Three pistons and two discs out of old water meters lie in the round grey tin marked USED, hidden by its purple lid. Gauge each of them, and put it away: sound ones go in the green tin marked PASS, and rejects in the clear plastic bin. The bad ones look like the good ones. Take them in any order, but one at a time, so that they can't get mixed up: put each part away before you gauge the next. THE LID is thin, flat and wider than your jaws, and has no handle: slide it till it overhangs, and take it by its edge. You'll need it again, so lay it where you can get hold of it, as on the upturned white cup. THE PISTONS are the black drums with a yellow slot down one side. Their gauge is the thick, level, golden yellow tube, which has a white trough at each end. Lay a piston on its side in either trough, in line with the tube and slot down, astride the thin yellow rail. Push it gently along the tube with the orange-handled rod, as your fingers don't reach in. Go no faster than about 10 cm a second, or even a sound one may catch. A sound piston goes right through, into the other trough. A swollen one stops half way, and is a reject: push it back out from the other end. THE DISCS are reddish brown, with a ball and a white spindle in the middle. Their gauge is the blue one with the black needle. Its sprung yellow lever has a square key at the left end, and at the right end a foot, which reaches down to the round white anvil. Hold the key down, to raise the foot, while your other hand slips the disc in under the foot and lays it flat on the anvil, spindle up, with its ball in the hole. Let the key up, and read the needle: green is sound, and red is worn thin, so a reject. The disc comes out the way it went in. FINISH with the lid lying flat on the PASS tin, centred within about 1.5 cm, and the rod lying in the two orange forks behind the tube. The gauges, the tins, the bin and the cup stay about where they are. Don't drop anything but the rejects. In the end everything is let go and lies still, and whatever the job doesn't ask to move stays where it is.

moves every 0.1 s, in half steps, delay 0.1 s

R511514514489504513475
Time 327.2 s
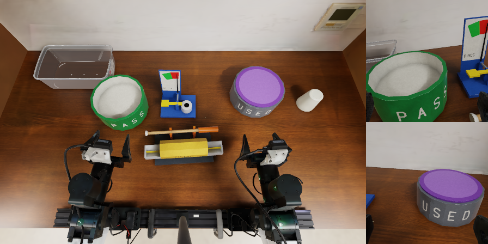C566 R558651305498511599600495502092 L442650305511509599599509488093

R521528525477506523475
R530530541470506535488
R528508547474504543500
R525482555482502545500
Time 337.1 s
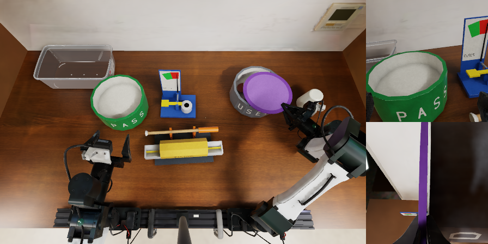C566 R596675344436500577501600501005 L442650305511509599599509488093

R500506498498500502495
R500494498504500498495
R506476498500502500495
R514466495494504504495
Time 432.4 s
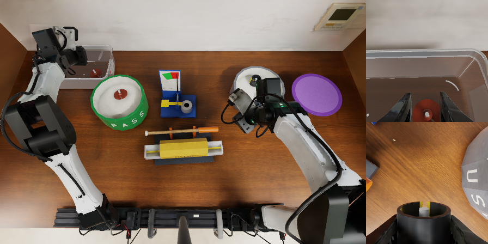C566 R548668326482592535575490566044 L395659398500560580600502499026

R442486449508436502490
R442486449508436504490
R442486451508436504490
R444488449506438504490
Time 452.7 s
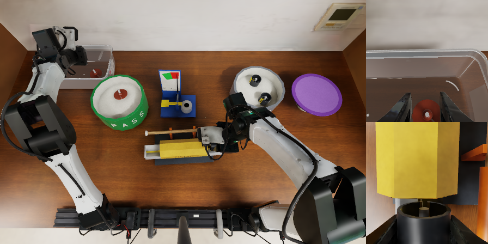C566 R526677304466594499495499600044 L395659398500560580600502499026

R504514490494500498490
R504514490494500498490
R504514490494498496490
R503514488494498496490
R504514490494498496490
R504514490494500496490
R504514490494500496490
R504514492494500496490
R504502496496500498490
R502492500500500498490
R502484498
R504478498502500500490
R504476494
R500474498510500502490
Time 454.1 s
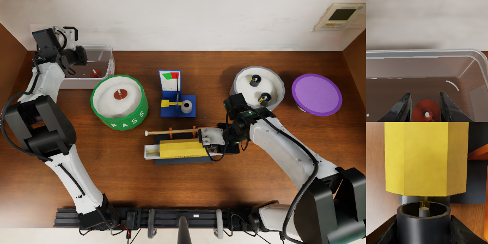C566 R526677302466594497495501600044 L395659398500560580600502499026

R498474500512500501490
R496472502512500503490
R496472502512500503490
R496474504510500504490
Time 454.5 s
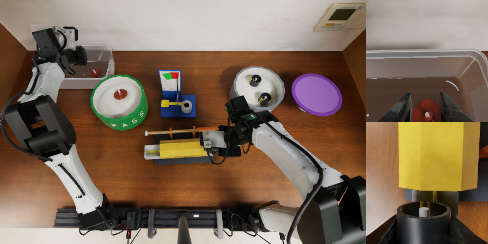C566 R527676299466594498495500600044 L395659398500560580600502499026

R494474508510500504490
R495476512510500502490
R495478512508500502490
R495478512508500502490
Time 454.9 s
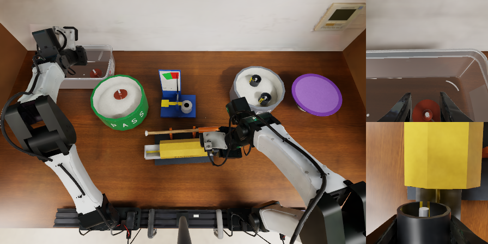C566 R527675299466594499495499600044 L395659398500560580600502499026

R493478512508500504490
R493480512508500502490
R495482512506500502490
R494486510
R497488512
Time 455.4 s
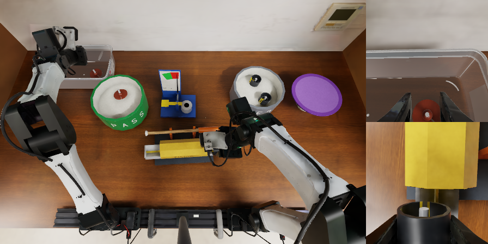C566 R527674299466594501494497600044 L395659398500560580600502499026

R496492510
R498496506
hold
hold
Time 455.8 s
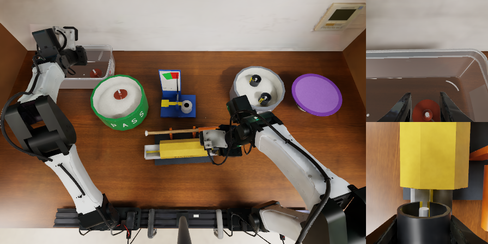C566 R527673300465594502495496600044 L395659398500560580600502499026

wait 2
R500508500496500498490
R500518498492500498490
R500524498490500496490
R500532496486500497490
R500530496486500497490
R500528496486500497490
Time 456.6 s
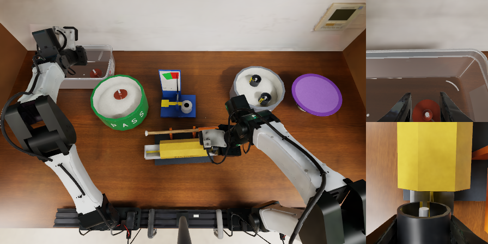C566 R527675300466594499495499600044 L395659398500560580600502499026

R500520496490500496490
R500516498492500498490
R500512500
R500512504494500498490
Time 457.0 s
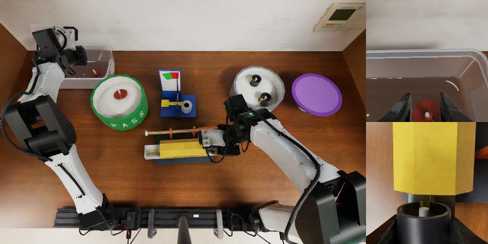C566 R526676301467594497495502600044 L395659398500560580600502499026

R500512504
R502512506494500498490
R502514504494500498490
R502514506494500498490
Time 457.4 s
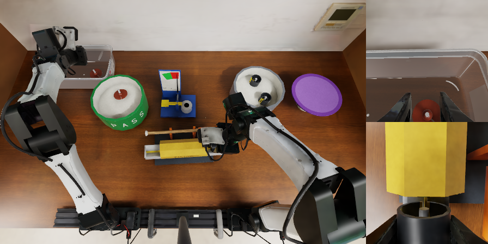C566 R526676302467594497495501600044 L395659398500560580600502499026

R504514506494500498490
R504514508
R504514506
R504514506
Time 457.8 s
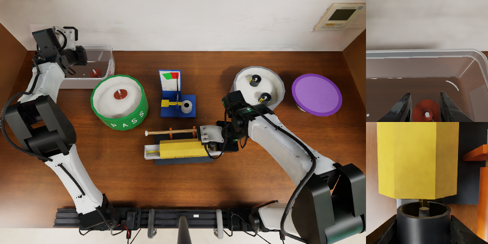C566 R525676304467594497495502600044 L395659398500560580600502499026

R506514506
R506514506494498498490
R508514500494498498490
R508514494494500498490
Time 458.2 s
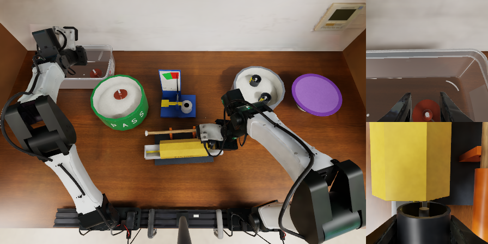C566 R525676305467594496495502600044 L395659398500560580600502499026

R507516488
R509518482498500500490
R509518480
R509518474498498500490
R507516482
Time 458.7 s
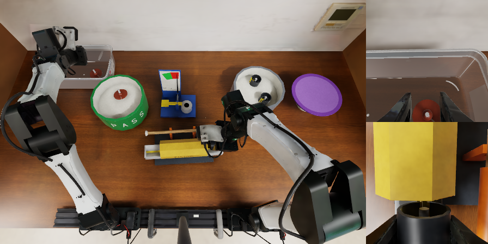C566 R525677304467594496495502600044 L395659398500560580600502499026

R507516484
R509516486
R509514486
R507514486
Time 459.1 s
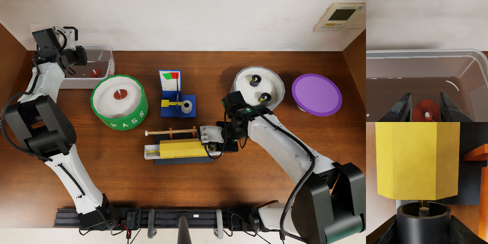C566 R526677303467594497495502600044 L395659398500560580600502499026

R507514486
R507514486
R505514486
R505514486494500498490
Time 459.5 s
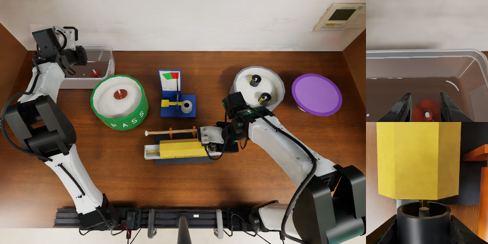C566 R526677303467594498494500600044 L395659398500560580600502499026

R505514488494500498490
R504514490494500498490
R504514492494500498490
R504514492494500498490
R504514490494500498490
R504514492494500498490
R504514492494500496490
R504514492494500496490
R504514492494500496490
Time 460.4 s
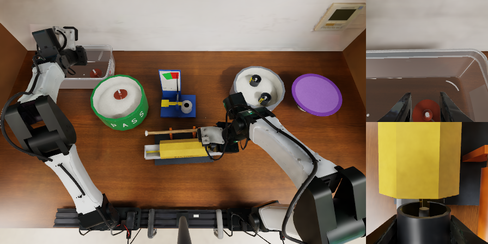C566 R526677303466594499494499600044 L395659398500560580600502499026

R504514492494500496490
R504514492494500496490
R504502496498500498490
R502490500500500498490
R502484502502500500490
R502476504
R502472508506500500490
R501468518510502502490
R499468522512502501490
R499468522512502501490
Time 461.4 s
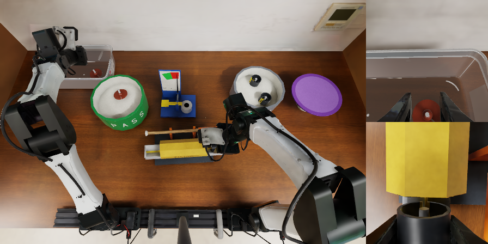C566 R526677302466594497494501600044 L395659398500560580600502499026

R499468522512502501490
R499468522512502501490
R499468522512502501490
R497470524512502503490
R495474522510500504490
R497484514506500502490
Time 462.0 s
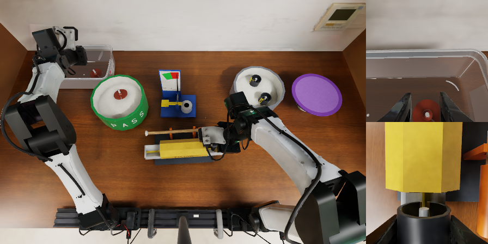C566 R526674303466594500494498600044 L395659398500560580600502499026

R496492508
R498498502
hold
hold
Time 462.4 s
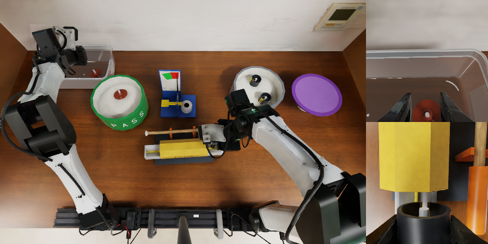C566 R526673305466594501494496600044 L395659398500560580600502499026

hold
R500508500496500500490
R500516500494500498490
R502524500490500496490
R502530500488500497490
R502532500488500497490
R504530498488500497490
R504522498490500496490
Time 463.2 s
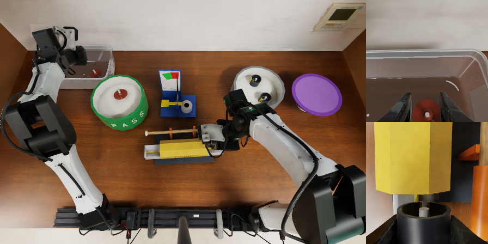C566 R526675305467594498494500600044 L395659398500560580600502499026

R504518498492500498490
R504514494
R502514492
R501514488
R501514484
R503514480
R503514478
R503514474494500498490
R503516472494500498490
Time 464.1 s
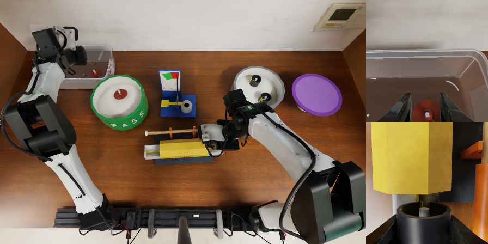C566 R526676305467594497495501600044 L395659398500560580600502499026

R505516470494500498490
R505516470494500498490
R505516470494500498490
R503516472494500498490
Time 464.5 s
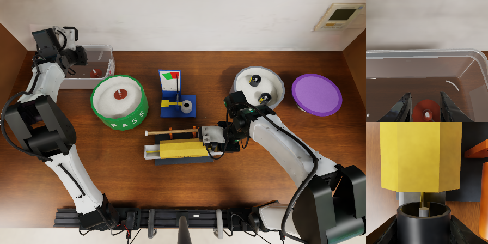C566 R527676303467594497495502600044 L395659398500560580600502499026

R503516474492500498490
R501516478492500498490
R501516486496500498490
R500518492
R500518494498500500490
R500518500
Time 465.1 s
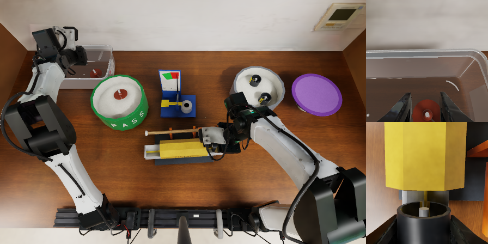C566 R527676302467594497495501600044 L395659398500560580600502499026

R500520496
R500520492
R500520492
R500520490
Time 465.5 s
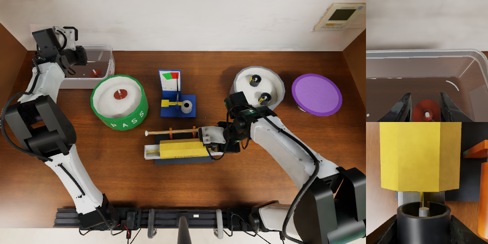C566 R527676303467594498495500600044 L395659398500560580600502499026

R500520490
R501520488494500498490
R501516488494500498490
R502514490
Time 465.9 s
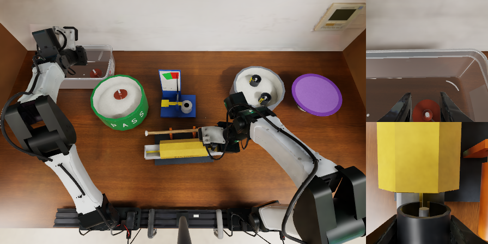C566 R527677303467594498495500600044 L395659398500560580600502499026

R504512490
R504512490
R504512490
R504512490
R504512490
R504512490
R504512490
R502512490
R504512490
R502500494498500500490
R502488496500500500490
R502482494502500500490
R502474494506500502490
R502470492508500502490
R501468488510500504490
R500470494510500504490
R500474498508500502490
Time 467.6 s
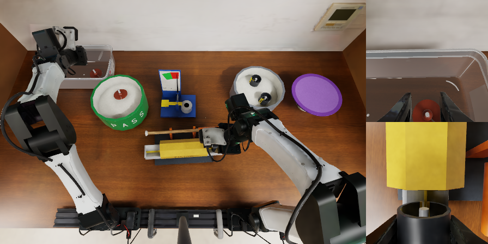C566 R527675302466594500495498600044 L395659398500560580600502499026

R498478500
R498478500
R498478500
R498478500
R498482502
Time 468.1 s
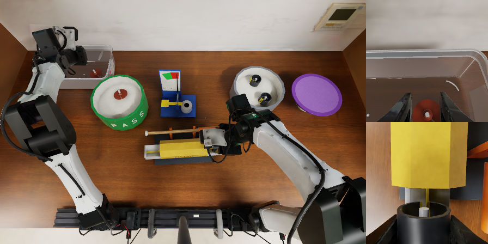C566 R527674301466594501495497600044 L395659398500560580600502499026

R498490502
R498494504
R498496504
R498494504
R498494504
R498494506
R498496506
R498496506
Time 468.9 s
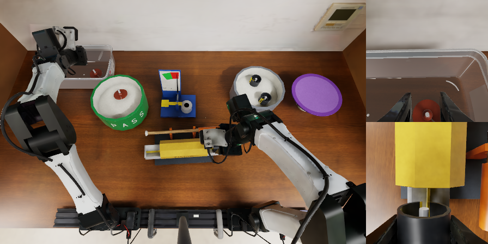C566 R527673301466594502495496600044 L395659398500560580600502499027

R498496506
R498496506
R500498504
hold
hold
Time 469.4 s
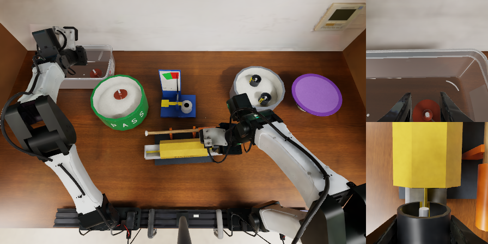C566 R527672302466594503495495600044 L395659398500560580600502499027

hold
R500508500496500500490
R500516498492500498490
R498524498490500498490
R498530496486500497490
R500530494486500497490
R498526496488500497490
R498520496492500498490
